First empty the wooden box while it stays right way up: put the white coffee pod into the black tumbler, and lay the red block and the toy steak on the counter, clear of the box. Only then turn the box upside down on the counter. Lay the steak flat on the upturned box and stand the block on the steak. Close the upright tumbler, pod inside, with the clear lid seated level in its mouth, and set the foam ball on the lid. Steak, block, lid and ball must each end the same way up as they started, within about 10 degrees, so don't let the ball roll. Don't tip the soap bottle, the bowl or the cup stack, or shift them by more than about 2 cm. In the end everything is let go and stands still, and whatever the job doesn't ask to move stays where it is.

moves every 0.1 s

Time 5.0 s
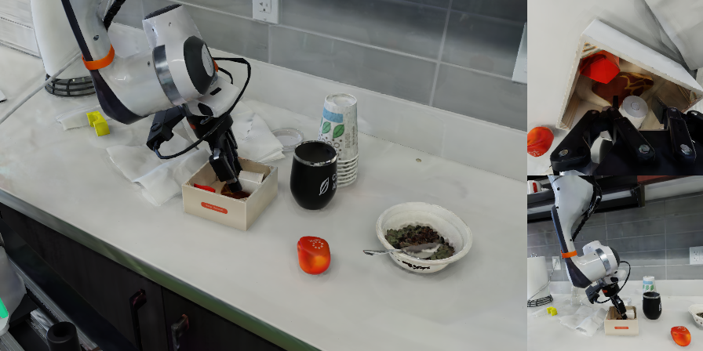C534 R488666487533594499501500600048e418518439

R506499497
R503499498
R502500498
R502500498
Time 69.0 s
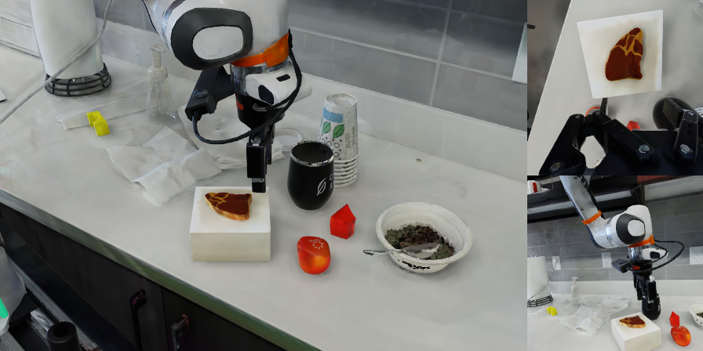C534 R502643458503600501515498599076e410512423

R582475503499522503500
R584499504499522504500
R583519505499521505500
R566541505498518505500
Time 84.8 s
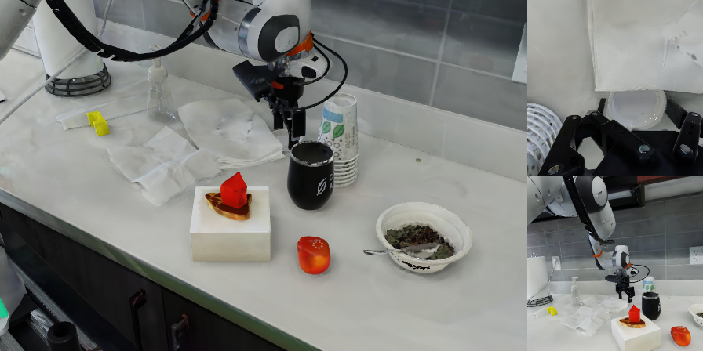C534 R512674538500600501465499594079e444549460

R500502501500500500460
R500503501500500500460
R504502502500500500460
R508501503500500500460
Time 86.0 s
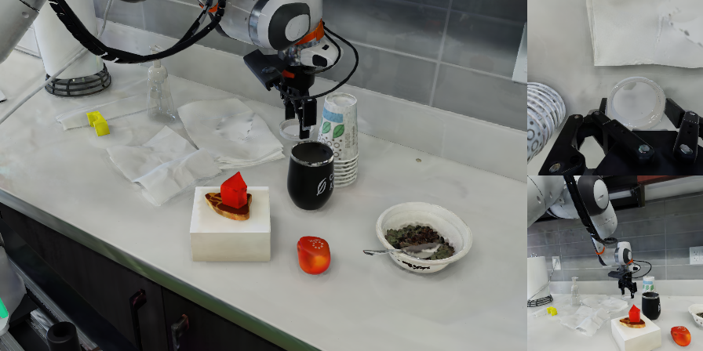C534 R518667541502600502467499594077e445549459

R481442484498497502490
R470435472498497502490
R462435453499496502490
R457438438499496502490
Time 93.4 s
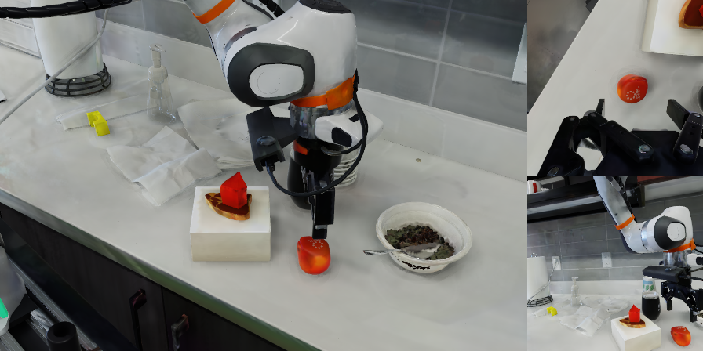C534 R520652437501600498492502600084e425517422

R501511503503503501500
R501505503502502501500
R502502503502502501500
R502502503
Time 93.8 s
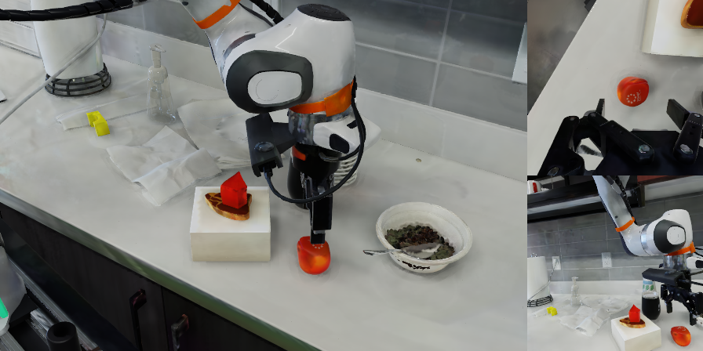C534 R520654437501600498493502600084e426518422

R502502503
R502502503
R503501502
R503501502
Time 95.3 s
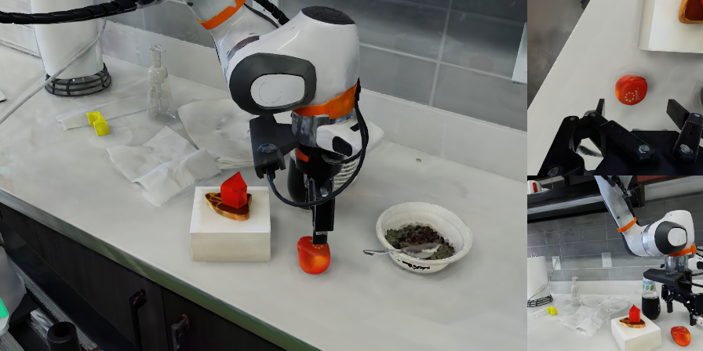C534 R521655437500600500494500600084e428519422

R497517498500496500492
R498527498500497500494
R499535499
R501534500
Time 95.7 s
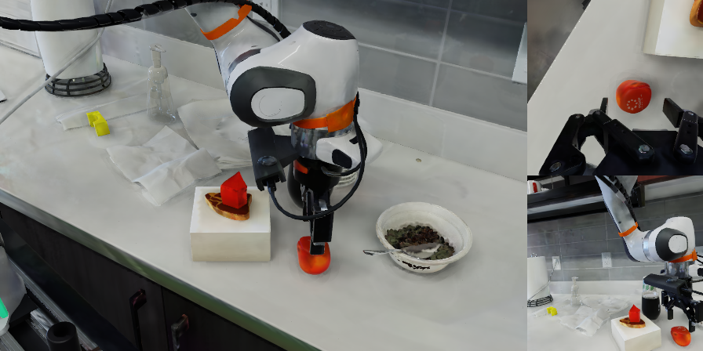C534 R520661437498600500492500600075e431521422

R501531500
R502524500
R503518500
R504510500
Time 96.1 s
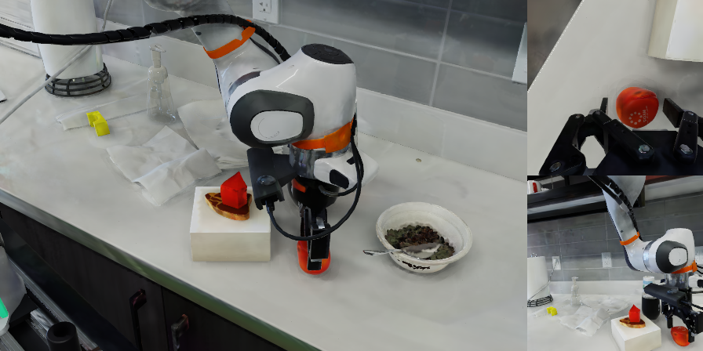C534 R519668437498600500492500600075e435523423

R504505500
R504502500
R504501500
R504501500
R504501500
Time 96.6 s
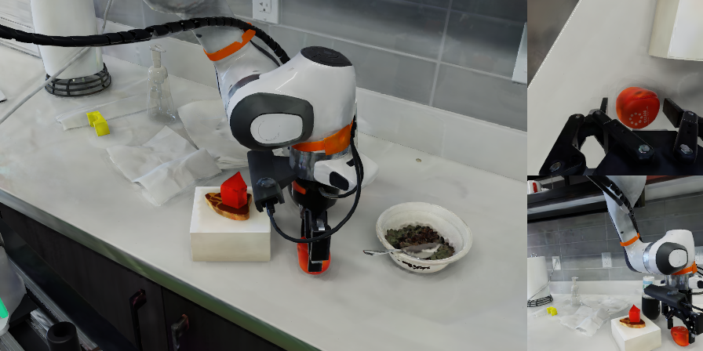C534 R519669437498600500492500600075e436524423

R503502500
R501502499
R500502499
R499501499
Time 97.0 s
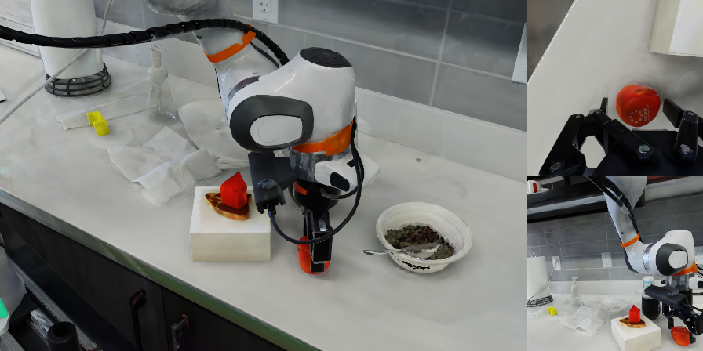C534 R520669437500600500492500600075e436524423

hold
hold
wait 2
R499499499500499500460
R499499499500499500460
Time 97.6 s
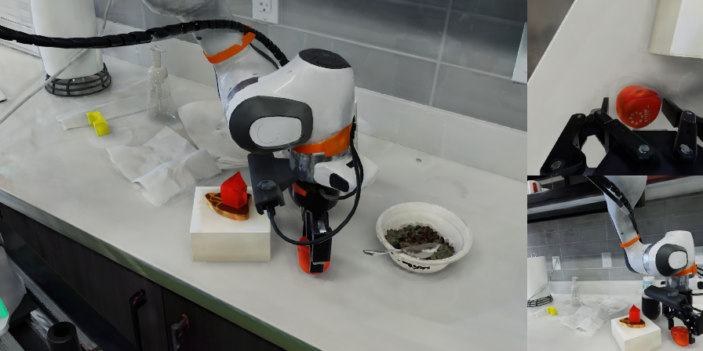C534 R520669437500600500491500600068e436524423

R499499499500499500460
R499499500500500500460
R500499500500500500460
R499499500500500500460
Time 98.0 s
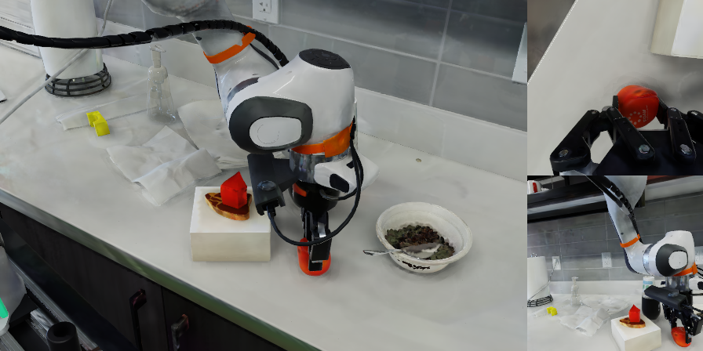C534 R520669437500600500491500600048e436524423

R499492500500500500460
R499486500500500500460
R499476502
R498467503500498501490
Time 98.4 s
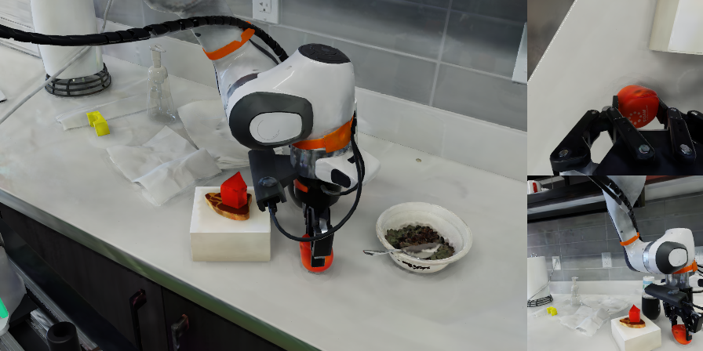C534 R521666437502600501491499600048e434523423

R496454512500495501490
R495443520499493502490
R496436535499490502490
R497433547499488502490
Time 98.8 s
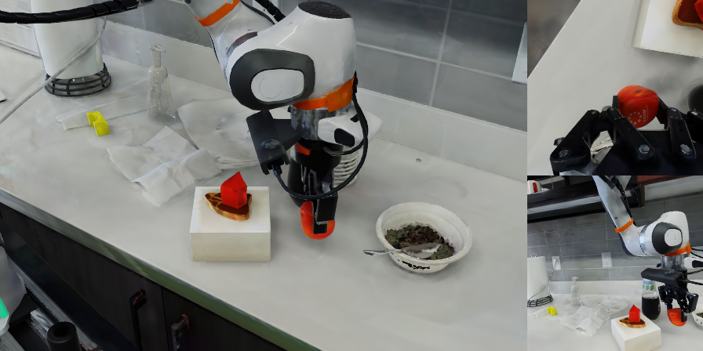C534 R521652444502600501483500599048e427518423

R498437560499486502490
R499444567499485502490
R500456572499485502490
R501467573499486503490
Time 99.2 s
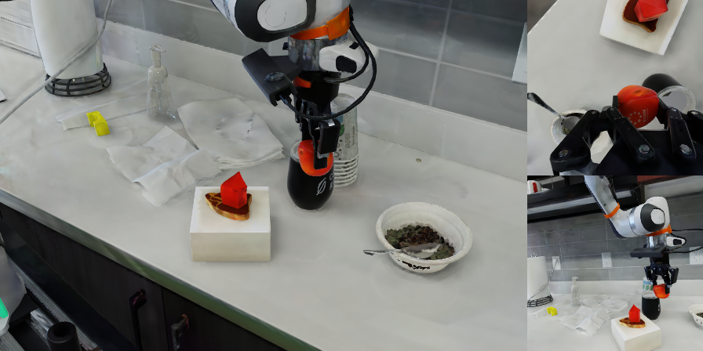C534 R521635464503600501468500595048e420515425

R503484564499488503490
R504498555499491503490
R506516538499494503490
R506529526499497504490
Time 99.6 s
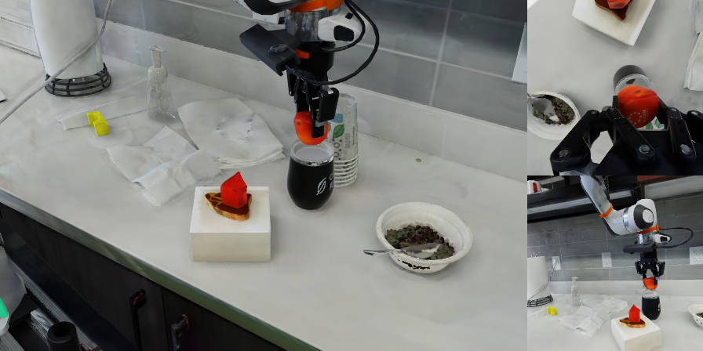C534 R520633479502600501458500591048e422517429

R507530515499499503490
R508527510
R508520509
R507514508
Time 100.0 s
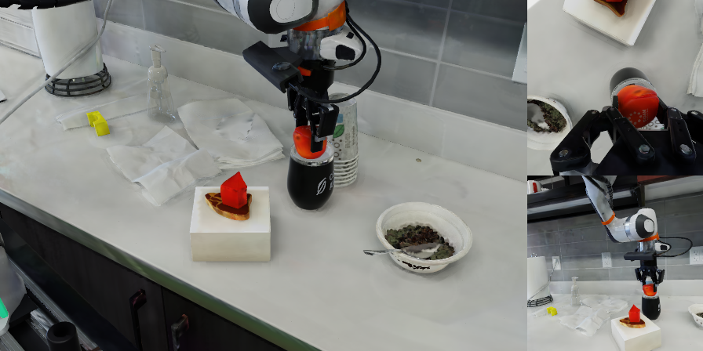C534 R520641480500600501457499590048e426519430

R507507508
R506504507
R506502507
R506502507
R506502507
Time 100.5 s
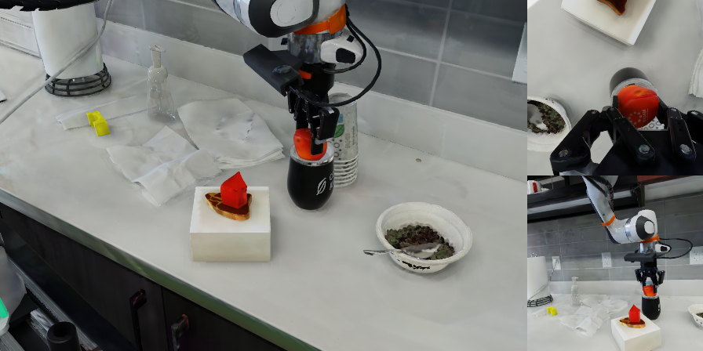C534 R520642481500600501457499590048e427520431

R506502507
R505502506
R504502504
R502502501
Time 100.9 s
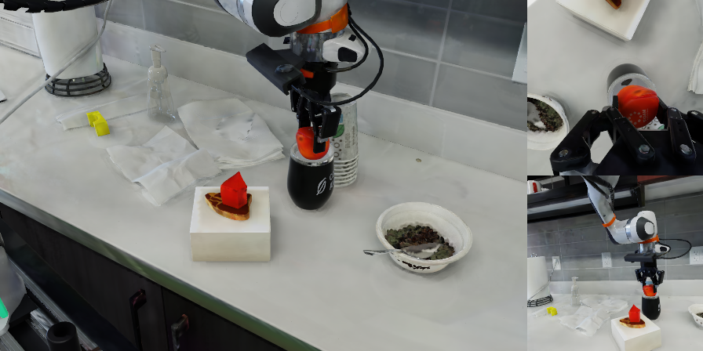C534 R521642483500600501457499590048e428520431

hold
R500499498
R499499498
R498499498
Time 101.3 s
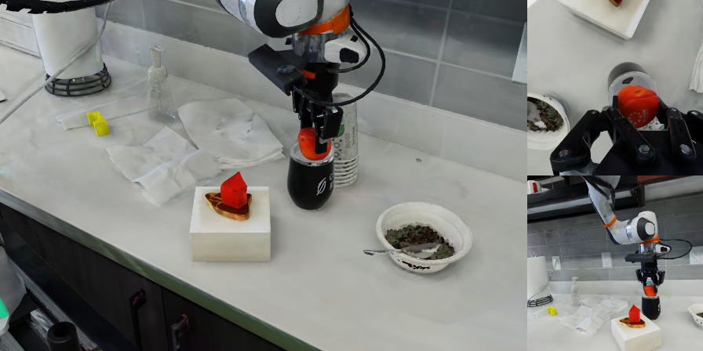C534 R522642483501600501458499591048e429521432

R497499499
R497499499
R497499499
R498499499
R498499499
R499498499
R499498499
hold
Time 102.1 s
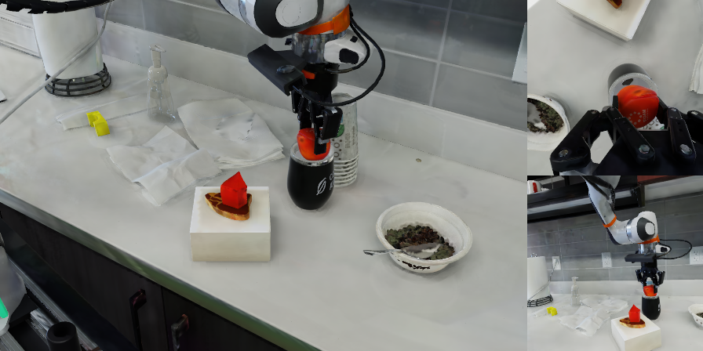C534 R522642482500600501458499591048e429521432

R499498500500500500528
R499498500500500500528
R499498500500500500528
R500498500500500500521
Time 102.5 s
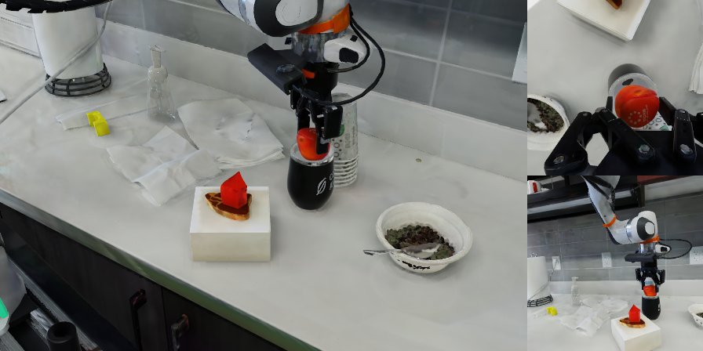C534 R521642482500600501458499591067e428521432

R500489500500500500513
R500481500
R499470500
R499462500
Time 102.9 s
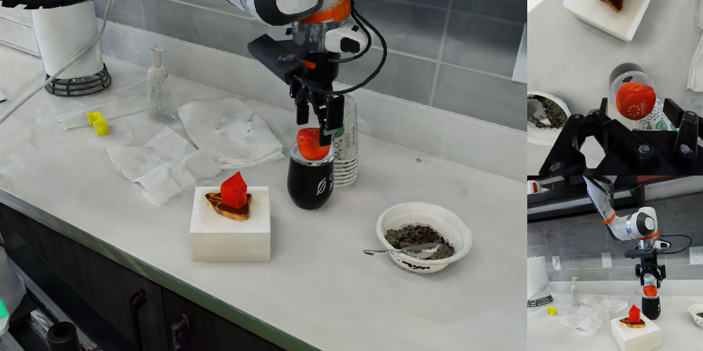C534 R522637482500600500458500591076e426519431

R490466497
R481473494
R465484486
R450493480
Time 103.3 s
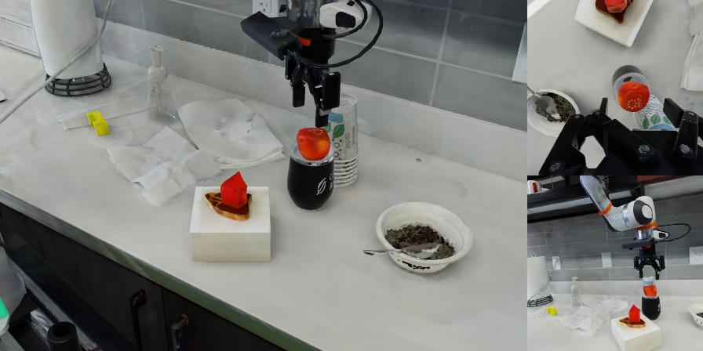C534 R518628479501600498458502591076e419516429

R443498477
R442498475
R453498480503499499500
R464499485504499498500
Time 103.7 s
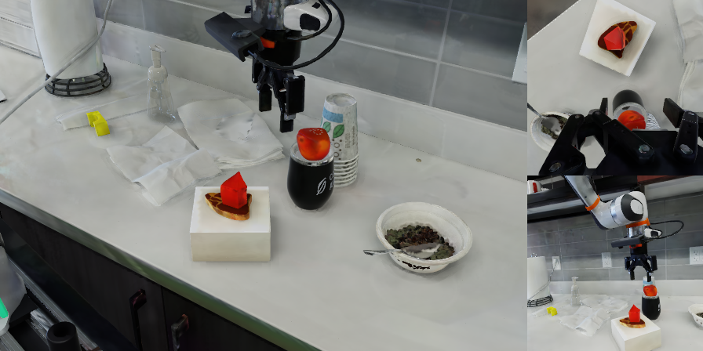C534 R503626472498600497458502591076e408511425

R479501492504499498500
R489503497504499498500
R496504501504500499500
R499505503504500499500
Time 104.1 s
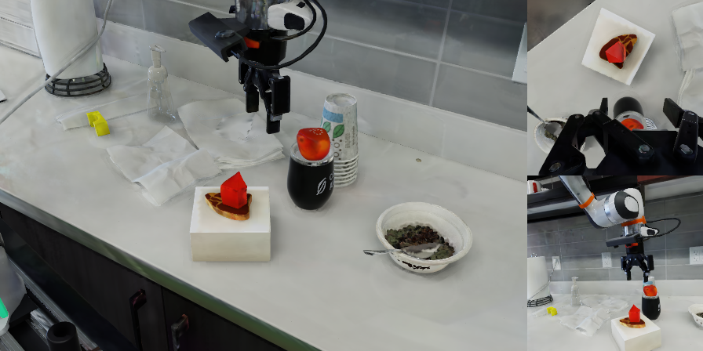C534 R499626470499600496458503591076e402510423

R500505503504500499500
R501505503504500499500
R501504502504499499500
R501502501
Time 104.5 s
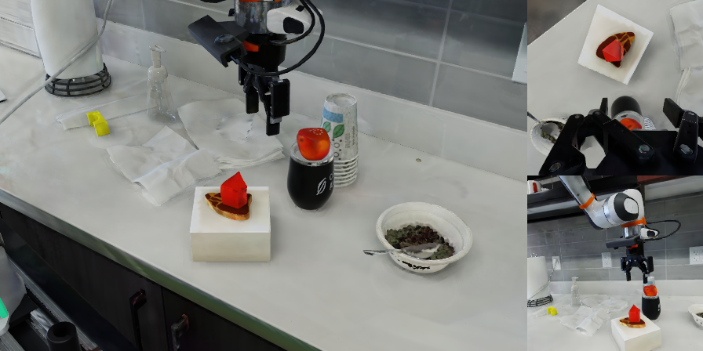C534 R499627471500600500458500591076e402510423

hold
hold
hold
hold
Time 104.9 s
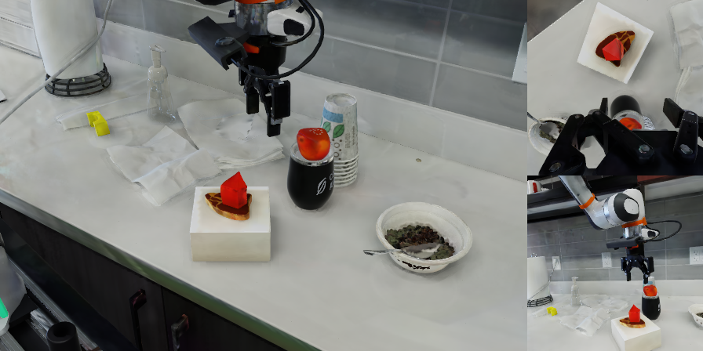C534 R499627471500600501458499591076e402510423

hold
hold
hold
hold
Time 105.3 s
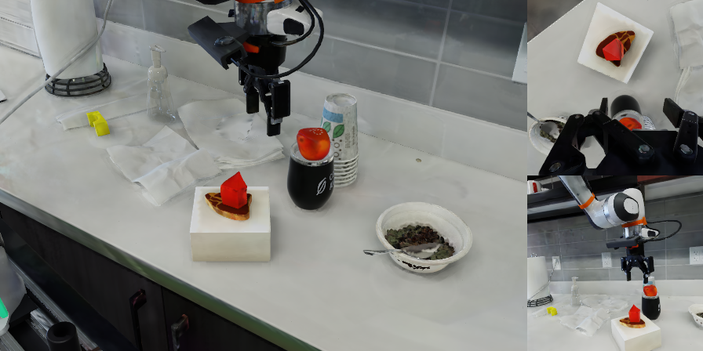C534 R499627471500600501458499591076e402510423

hold
hold
hold
hold
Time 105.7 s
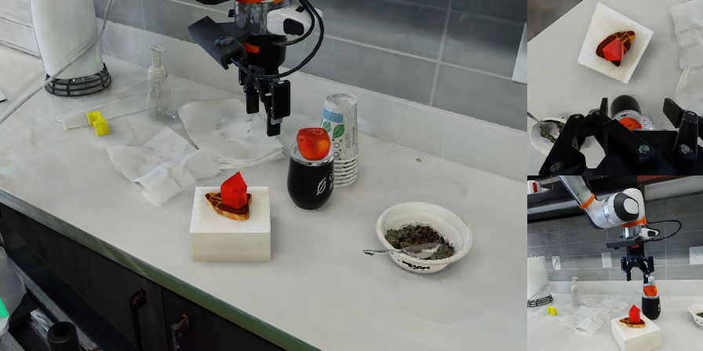C534 R499627471500600501458499591076e402510423

hold
hold
hold
hold
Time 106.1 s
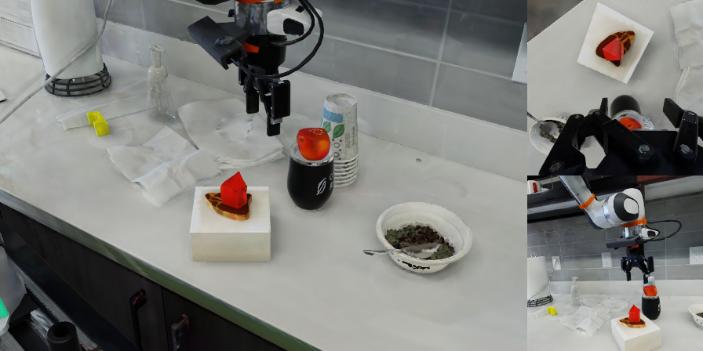C534 R499627471500600501458499591076e402510423

done
